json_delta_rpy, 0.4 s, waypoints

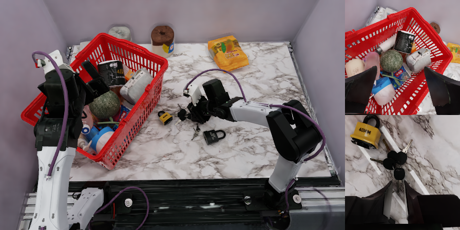R 342 -42 32, 36 60 -72, 85 -52 0, 25. L 287 311 331, 91 16 -38, 29 -91 31, 104. Camera -162 56 938, 49 -1 -87, -2 -100 0

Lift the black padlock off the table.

{"right": {"position": {"x": -5.0, "y": -8.9, "z": -26.0}, "rotation": {"roll": -1.2, "pitch": 1.5, "yaw": -2.0}, "grip": 0.23}, "left": {"position": {"x": 0.0, "y": 0.0, "z": 0.1}}}
